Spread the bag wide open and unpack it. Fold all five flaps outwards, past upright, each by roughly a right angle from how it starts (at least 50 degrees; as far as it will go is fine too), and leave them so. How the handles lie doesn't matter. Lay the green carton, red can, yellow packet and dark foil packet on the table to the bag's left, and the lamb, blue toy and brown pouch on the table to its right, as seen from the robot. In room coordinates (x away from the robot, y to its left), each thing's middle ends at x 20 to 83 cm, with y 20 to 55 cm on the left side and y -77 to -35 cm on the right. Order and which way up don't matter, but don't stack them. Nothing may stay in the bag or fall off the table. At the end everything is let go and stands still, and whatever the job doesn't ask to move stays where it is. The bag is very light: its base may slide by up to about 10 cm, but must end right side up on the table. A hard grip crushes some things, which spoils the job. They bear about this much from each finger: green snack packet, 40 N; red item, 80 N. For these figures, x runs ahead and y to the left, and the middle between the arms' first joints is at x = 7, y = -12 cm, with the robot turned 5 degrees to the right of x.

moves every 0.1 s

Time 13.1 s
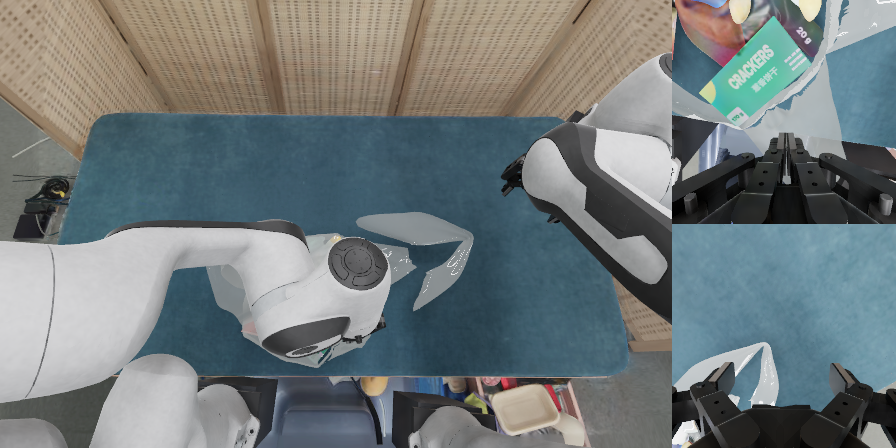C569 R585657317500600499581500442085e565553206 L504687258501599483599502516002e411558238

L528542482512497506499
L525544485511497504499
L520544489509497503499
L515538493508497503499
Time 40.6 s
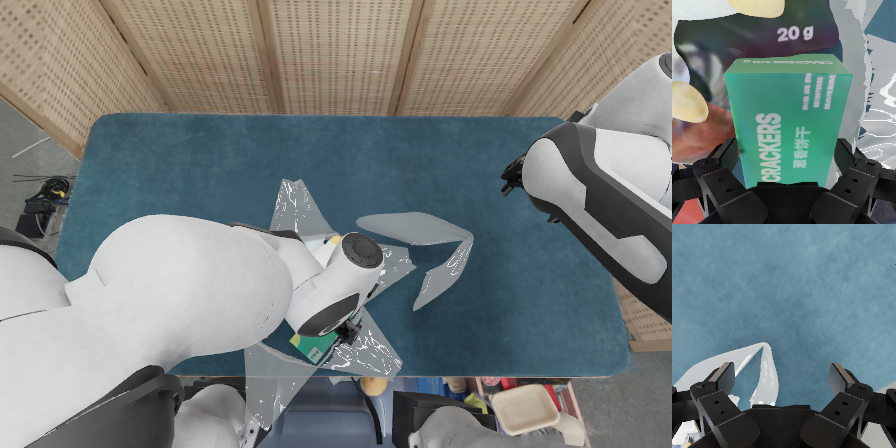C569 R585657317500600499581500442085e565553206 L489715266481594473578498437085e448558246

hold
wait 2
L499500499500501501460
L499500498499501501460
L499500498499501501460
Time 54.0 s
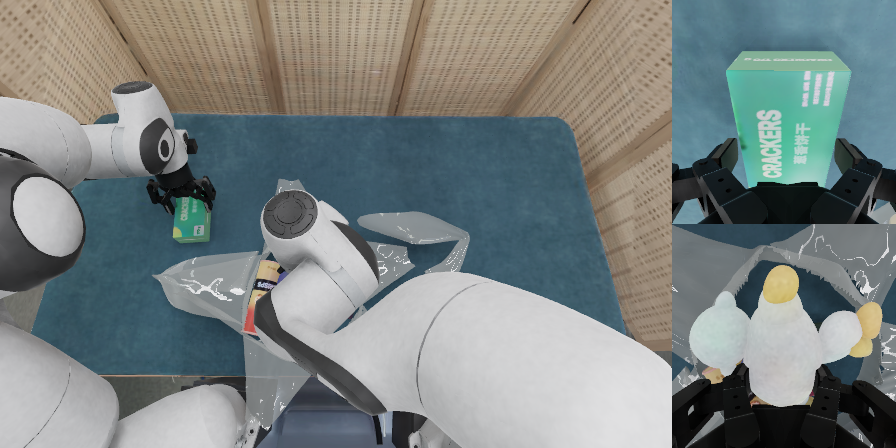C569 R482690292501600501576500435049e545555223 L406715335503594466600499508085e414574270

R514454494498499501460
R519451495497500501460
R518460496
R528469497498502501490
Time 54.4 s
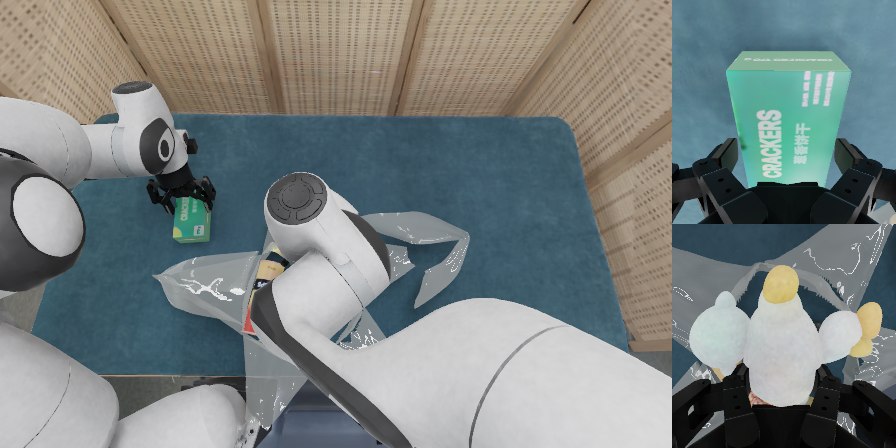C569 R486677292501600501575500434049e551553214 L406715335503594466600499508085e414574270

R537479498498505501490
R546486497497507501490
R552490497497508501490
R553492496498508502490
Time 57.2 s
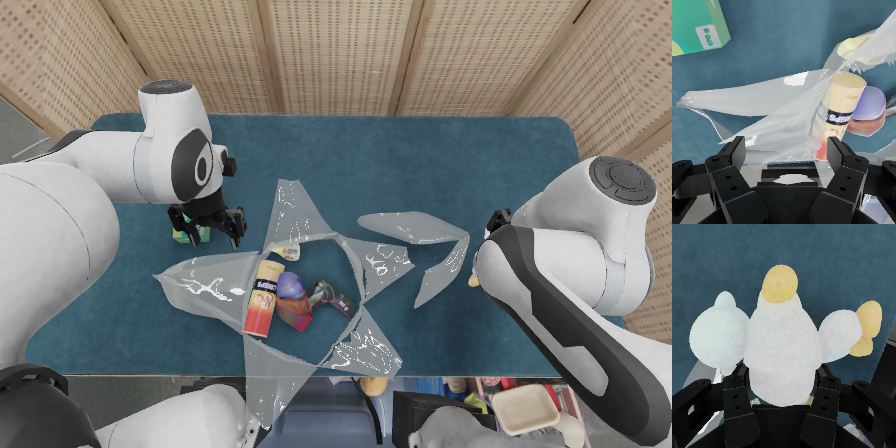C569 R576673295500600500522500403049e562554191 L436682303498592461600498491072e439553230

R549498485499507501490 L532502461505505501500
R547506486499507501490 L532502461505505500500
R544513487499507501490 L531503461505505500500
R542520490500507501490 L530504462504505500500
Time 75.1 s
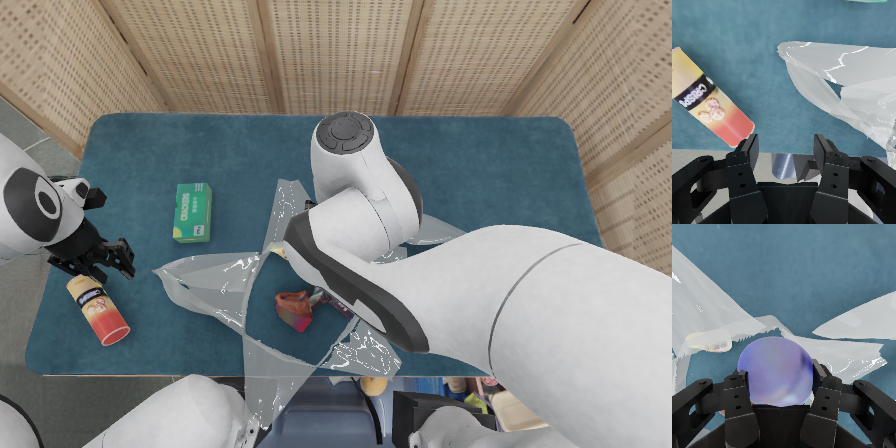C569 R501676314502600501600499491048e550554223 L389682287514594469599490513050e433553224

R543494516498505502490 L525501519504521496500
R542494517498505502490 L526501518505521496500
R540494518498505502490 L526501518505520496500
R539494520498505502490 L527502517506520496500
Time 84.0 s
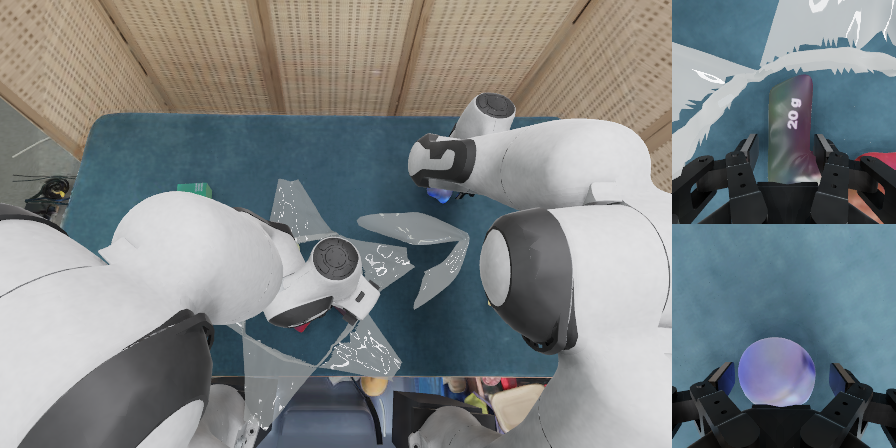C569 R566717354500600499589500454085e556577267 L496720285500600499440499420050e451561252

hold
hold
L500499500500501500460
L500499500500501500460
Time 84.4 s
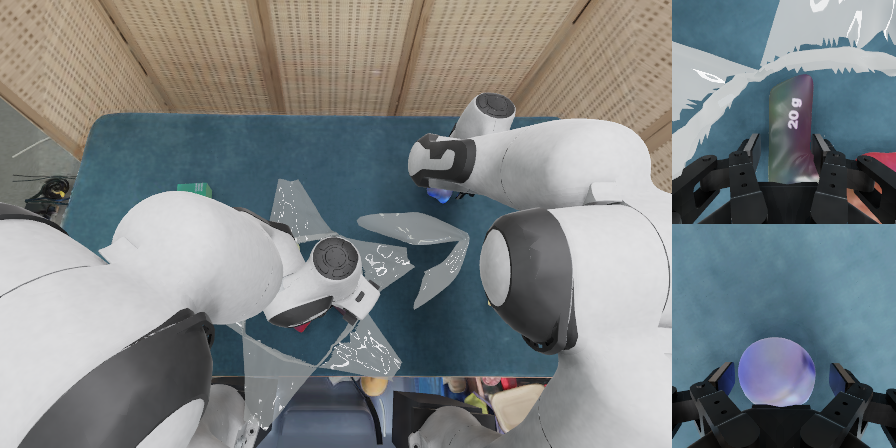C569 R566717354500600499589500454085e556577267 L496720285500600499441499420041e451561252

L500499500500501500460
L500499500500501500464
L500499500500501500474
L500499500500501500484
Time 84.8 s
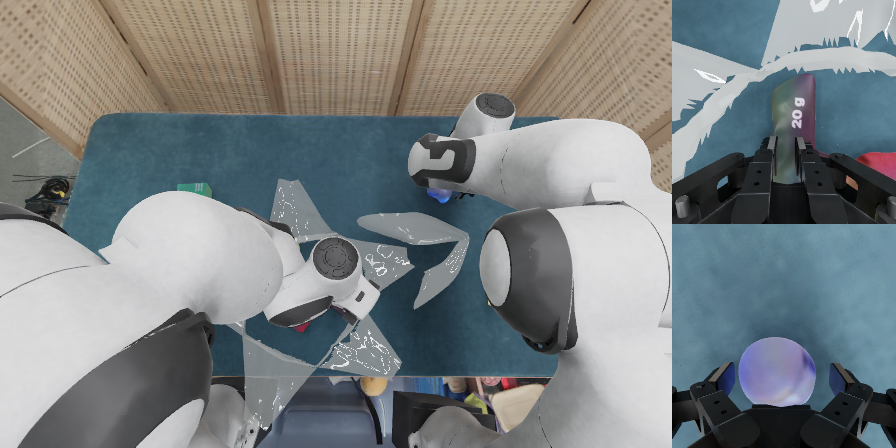C569 R566717354500600499589500454085e556577267 L496720285500600499441499420014e451561252

L500499500500501500486
L500499500500501500486
L500499500500501500486
hold
hold
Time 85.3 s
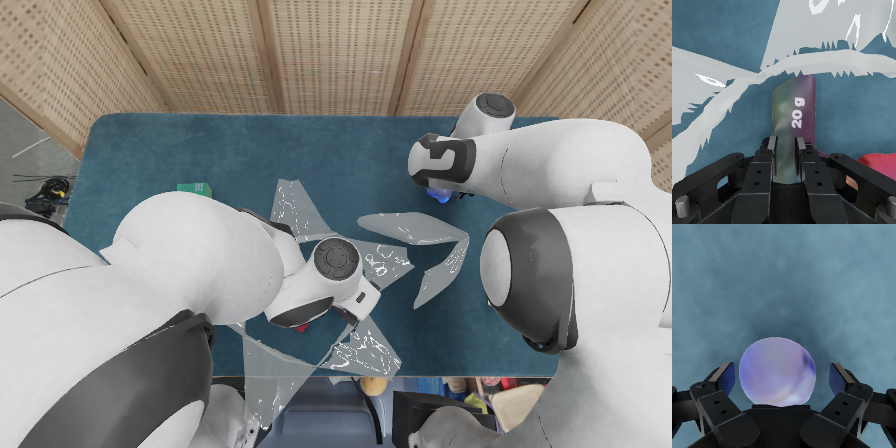C569 R566717354500600499589500454085e556577267 L496720285500600499440499420014e451561252

hold
L498500501
hold
hold
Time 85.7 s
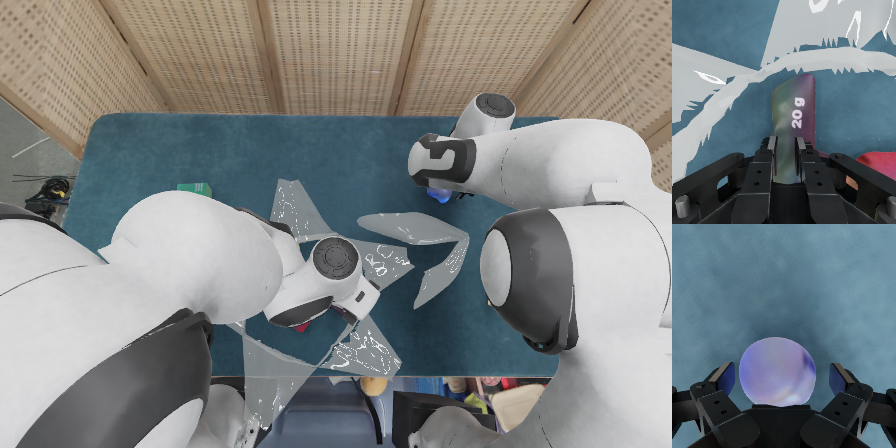C569 R566717354500600499589500454085e556577267 L496720285500600499440499420014e450561252

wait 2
L493496499
L487493498
R500475500 L482469497
R500451500 L478446495
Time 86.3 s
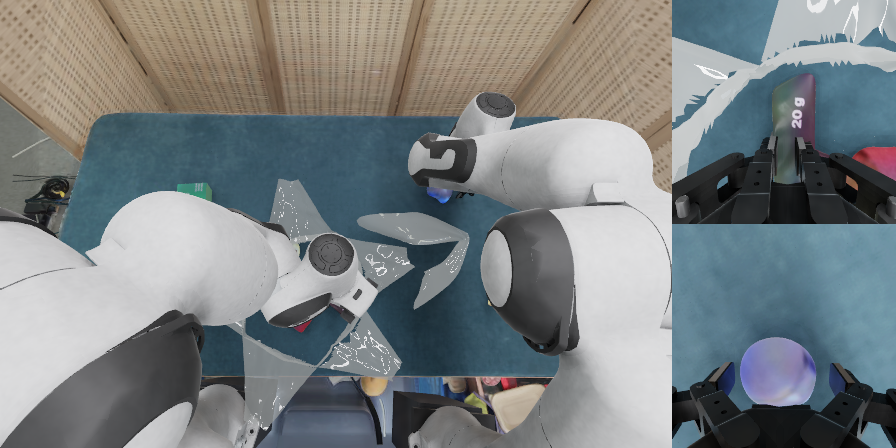C569 R565715355499600499589500454085e556576266 L495718286502600497440499420014e449560248

R499428498 L479425494e489471369
R498414494 L478409494503500503490e486477347
R501434491 L482423493504501503490e488485368
R492441482498500497500 L479422497505499501490e481496375
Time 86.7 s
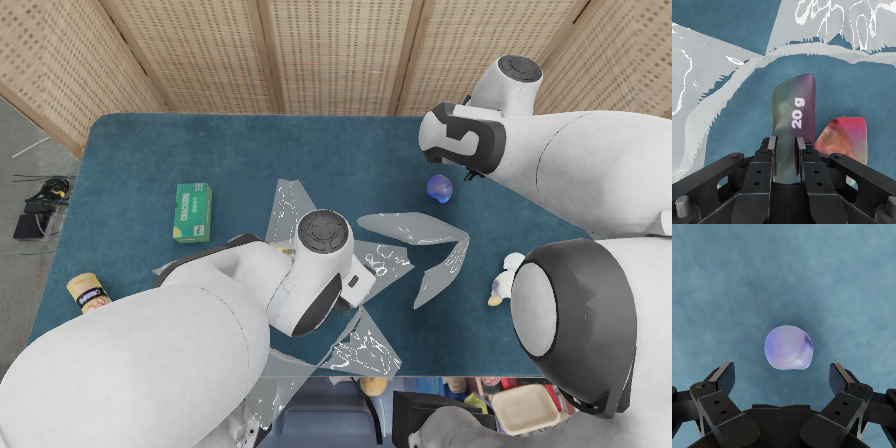C569 R564693356497600501590503456085e557567255 L492699287500600496440497420014e446554223

R482447473498499497500 L473427500504498501490
R472460467497496496500 L462447506502494500490
R466469464498494497500 L456465511501491499490
R465478463498492497500 L455481512500489499490
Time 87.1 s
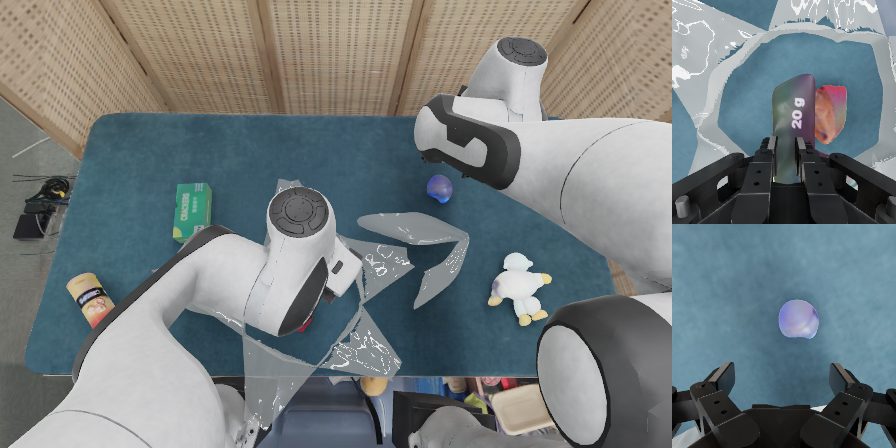C569 R556681350497600501592503461085e556561245 L482683291499600500444500417014e442555201

R465488463498492497500 L454493513499489499490
R466494463498493496500 L455499514498489499490
R467497463498493496500 L455500516498490499490
R466499464499493497500 L454500516499490500490
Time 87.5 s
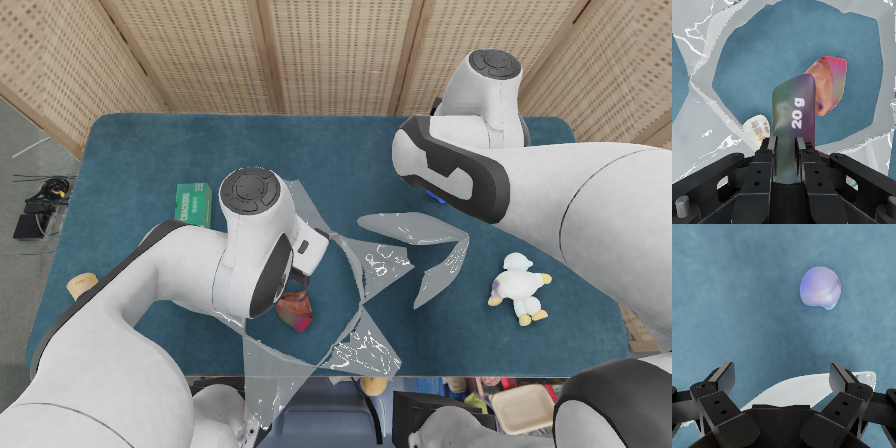C569 R544679340497600499596502471085e555557237 L469682297500600500454500411014e443555200

R466499465500493497500 L454501516499490500490
R466498467500494497500 L455502515498490500490
R466498468501494497500 L455503515498490500490
R465498469501494497500 L455503515498490499490
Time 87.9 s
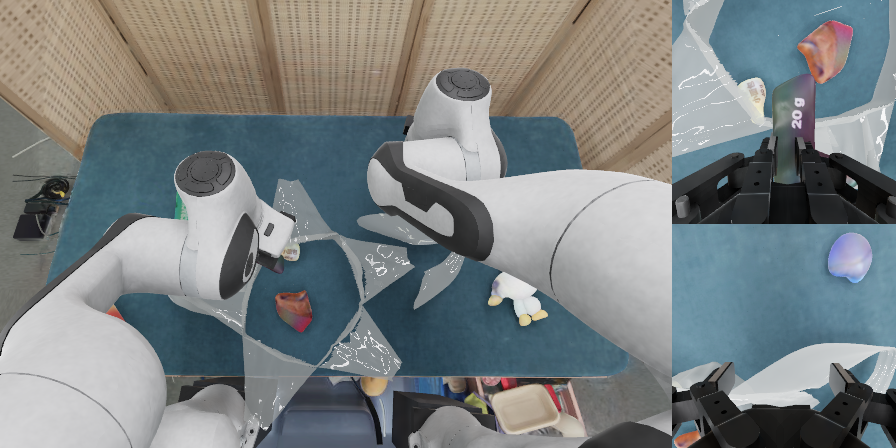C569 R532679330497600498598502480085e554555230 L455682302499600500464500407014e443555202

R466498470502494497500 L456502517499490499490
R466499470502493497500 L456502518499490499490
R466499470502493497500 L456502519500490499490
R466499471502493497500 L457502519500491499490
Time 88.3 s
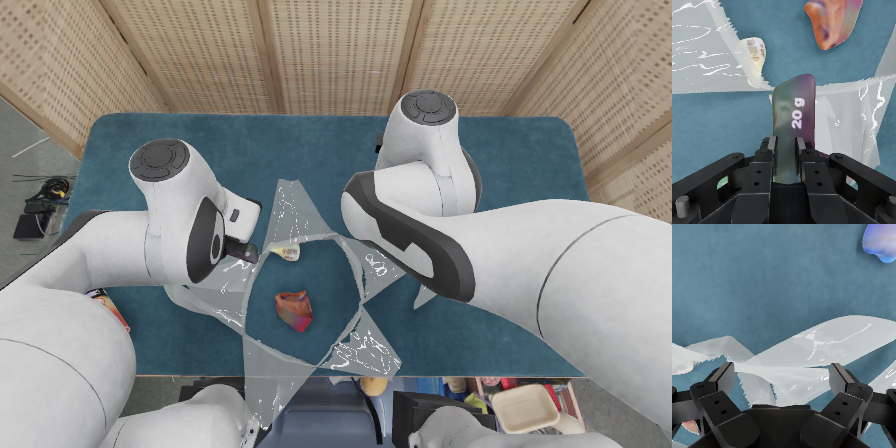C569 R521679320498600498599502489085e553554225 L441681306499600499474499403014e443554206

R465498471502494497500 L456502518500491499490
R465498471502494498500 L455503518499490499490
R465498472502494498500 L455503517499490499490
R465499472502494498500 L454503518500490499490
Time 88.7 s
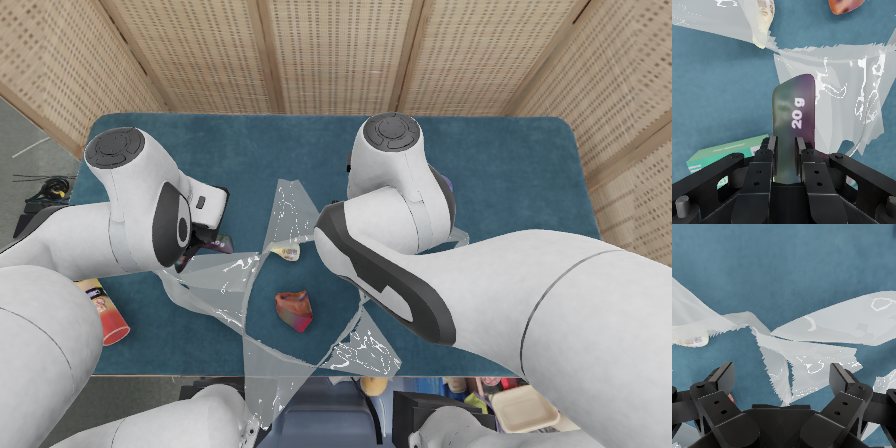C569 R509679311499600498600501498085e552553220 L427681309499600499484499401014e442553211

R464499471501494498500 L454503517500490499490
R463499471501494499500 L454503517500490499490
R462499471501494499500 L454504517500490499490
R461498471501494499500 L453504518500490499490
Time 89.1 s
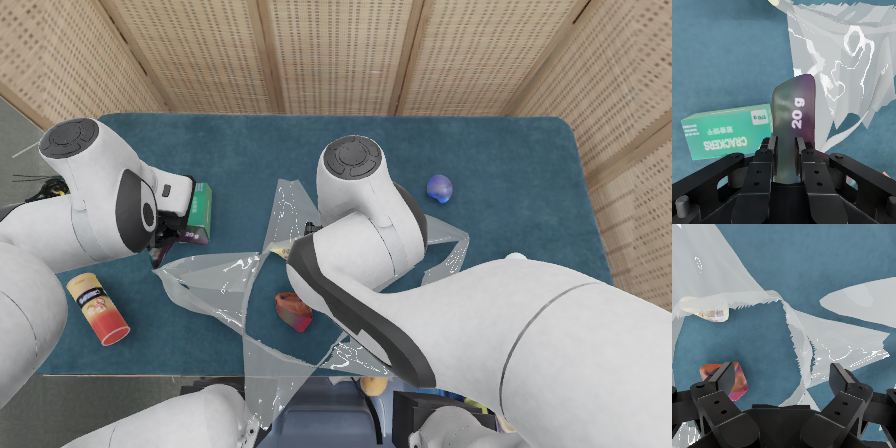C569 R498679302500600498600500508085e551553217 L413681313500600500495499400014e439553217

R461498471501494500500 L453504518500490499490
R460499471501494500500 L453504518499490499490
R460499471501495500500 L452505518499490500490
R460500471501495500500 L453505518499490500490
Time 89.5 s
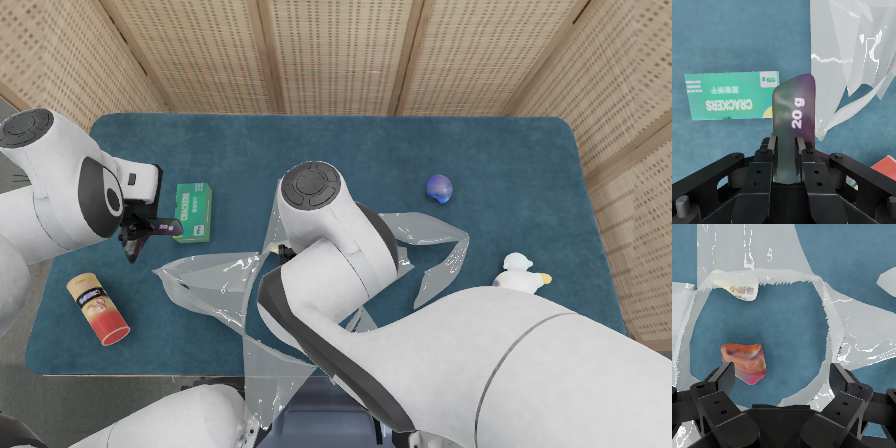C569 R488679294501600499599500516085e550553215 L400681316500600500504500400014e435552223

R461507472501494500500 L453509518499489500490
R462513473500494500500 L454512518499488499490
R463519475500494500500 L454515518499487499490
R469532481500496500500 L457523518499487500490
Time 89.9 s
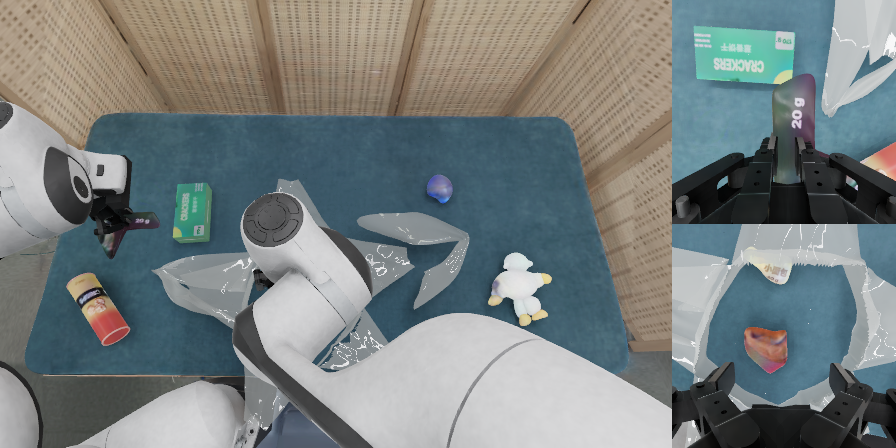C569 R477680284500600500597500526085e548553215 L385683319501600500515499401014e428554231

R474543487 L460531517499488500490
R480550492 L464536517500489500490
R487545497 L472544515500492500490
R490537500 L478549513499495501490
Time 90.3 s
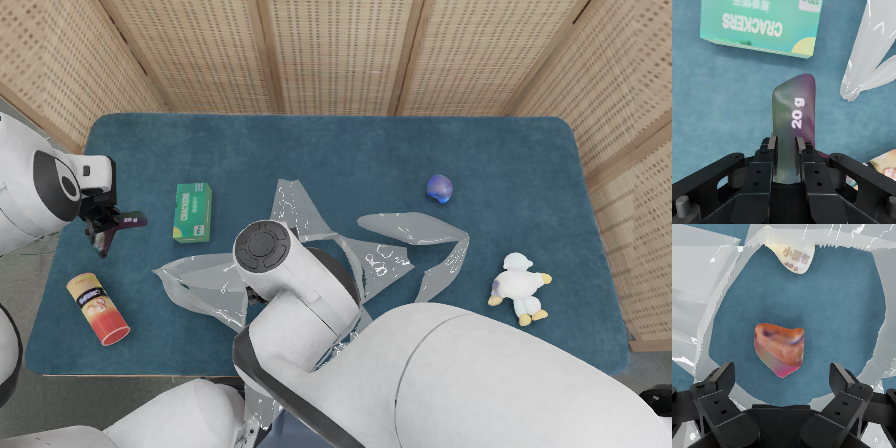C569 R473692281500600499596500528085e543555221 L374692322501600500523500403014e421557241

R491528503 L483551511499496501490
R492518504 L489551510
R493511504 L492547509
R493506505 L494541508
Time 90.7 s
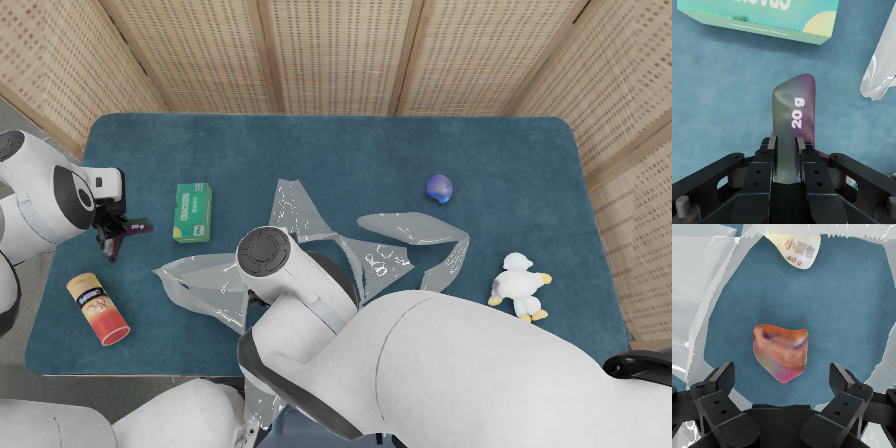C569 R473696280500600499596500528085e541556225 L372705322501600499524499403014e414561250

R493504505 L495534507
R494504505 L496527507
R494504505 L496519506
R494504504 L497516506
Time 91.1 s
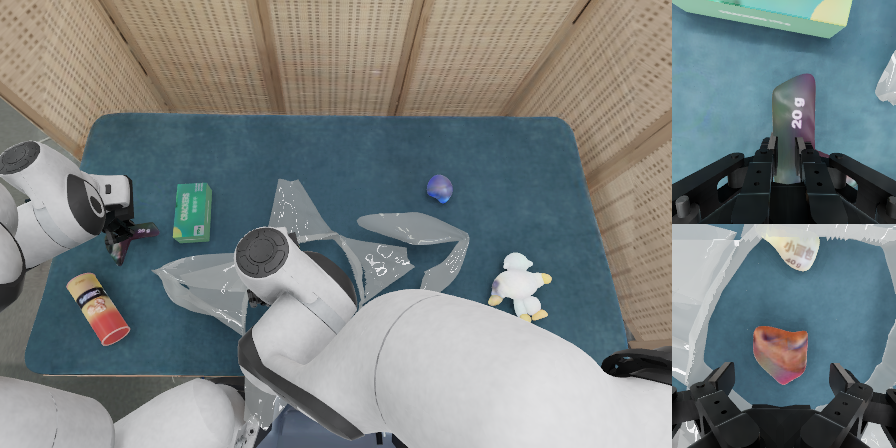C569 R472696281500600500596500527085e540556226 L371713323501600499524499403014e410565256

R494504503 L497514506
R496504502 L497513505
R498502502 L498514505
L498514505
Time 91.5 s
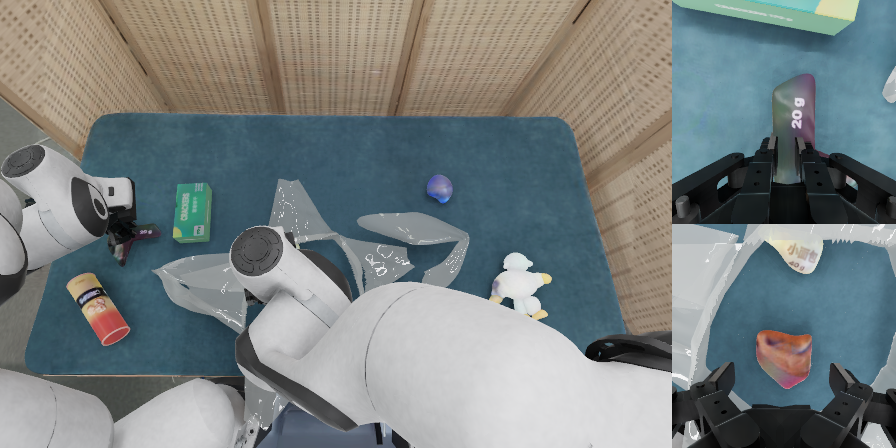C569 R471698281501600500596499526085e539557228 L371715323501600499524499403014e409566257

L498514505
L498512505
R501498499 L498509505
R501499499 L498506505
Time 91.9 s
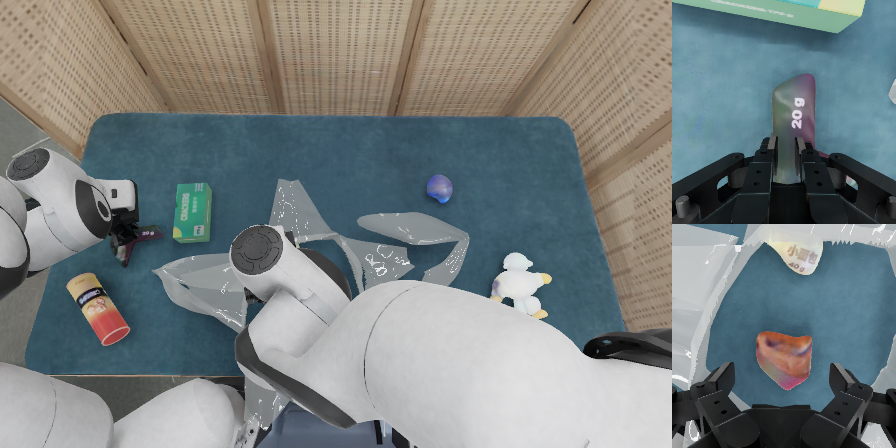C569 R471698282501600499597500526085e539557228 L371718323501600499524499403014e408568259

R501499499 L498504504
R501499499 L498503504
R501499499 L498503504
R501499499 L500503503
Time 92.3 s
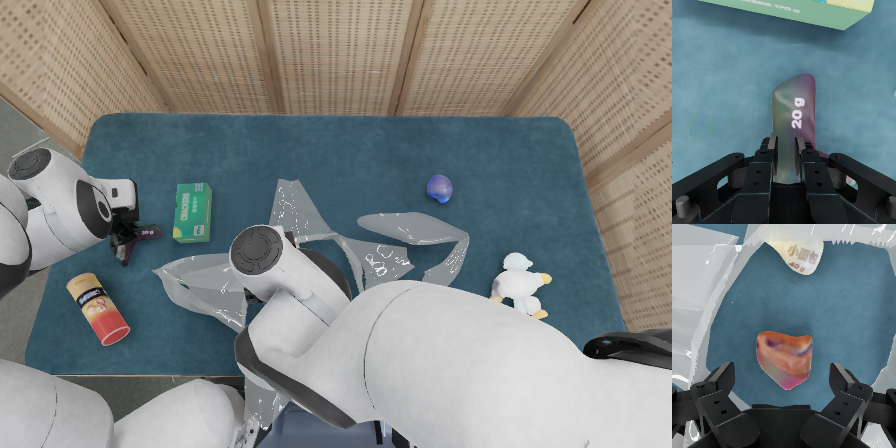C569 R471698282501600499596499526085e539557228 L370718324500600499526499403014e408568260

R501499499 L501502502
R501499499
R502499499
R502499499
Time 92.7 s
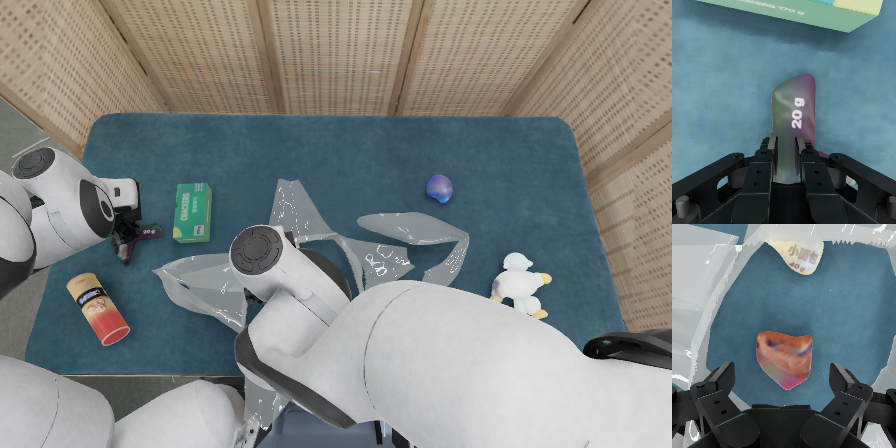C569 R471698282501600500596499526085e539557228 L371719324500600499526499403014e408569260

R502499499
R502499499
R502499499
R501499499
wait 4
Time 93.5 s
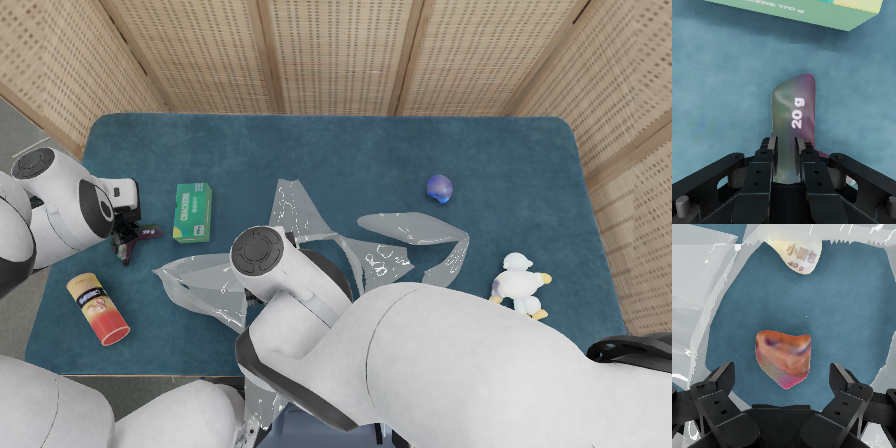C569 R471697281501600500596499526085e539557227 L371719324500600499526499403014e408569260

hold
hold
R502514495499498500500 L500499500500501500535
R504528491499497501500 L500499500500501500535
R505538488499495501500 L500499500500501500534
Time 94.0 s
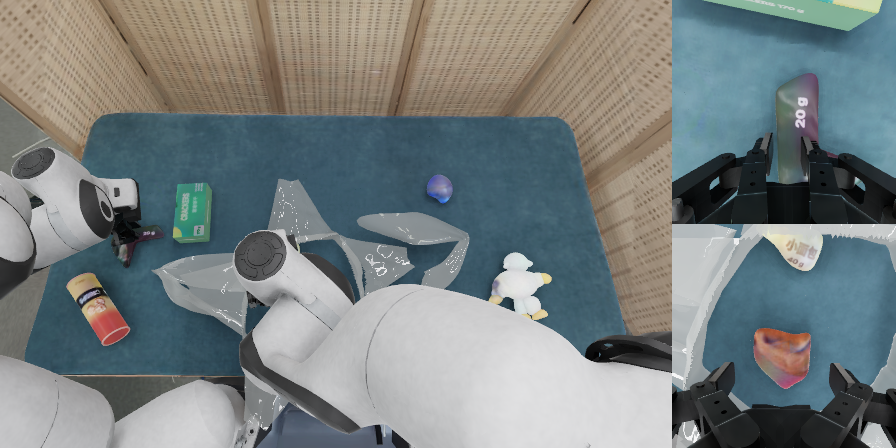C569 R472700280500600500596500528085e539557228 L371719324500600499526499403029e408569260

R503537490499496500500 L500499500500500499525
R500537494498497500500 L500498500500500499516
R497533498 L500498500500500499506
R496530501
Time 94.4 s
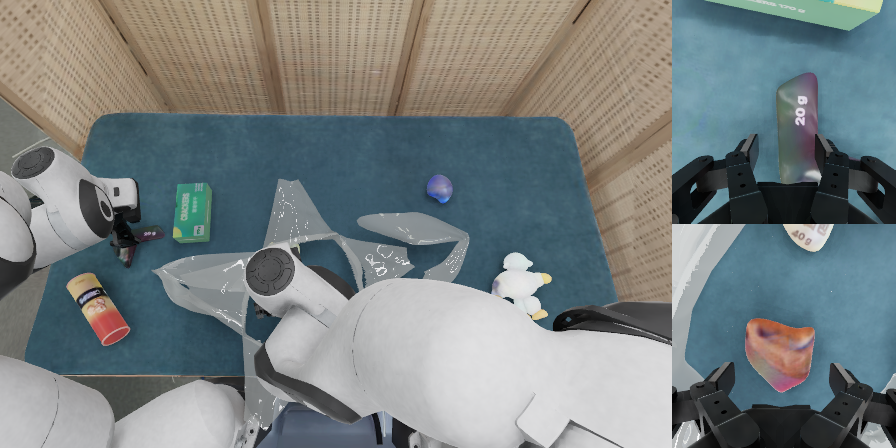C569 R473708277500600500595500532085e536559233 L370719324500600499526499403049e408569260

R497528502
R496525503
R496522503
R495519503 L502500499
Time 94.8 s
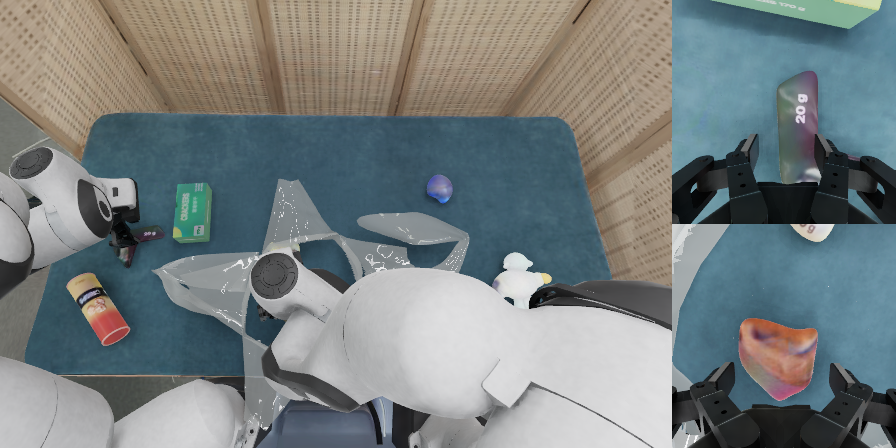C569 R474713276500600499595500532085e533562236 L370719324500600499526499403049e408569260

R495518504 L502500499
R494518505 L502499499
R494517505
R494515505
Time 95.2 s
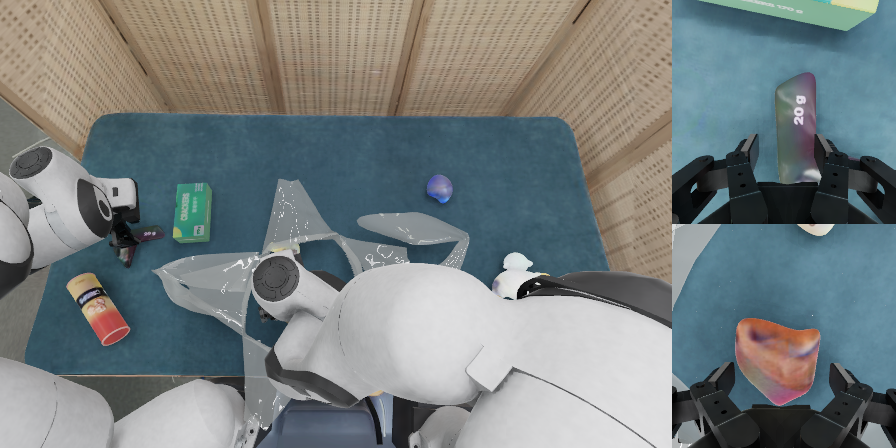C569 R474716276500600499595500532085e532563238 L371718324501600499526499403049e408568260

R494513505
R494511506500502500460
R494510506500502500460
R495509506500502500460
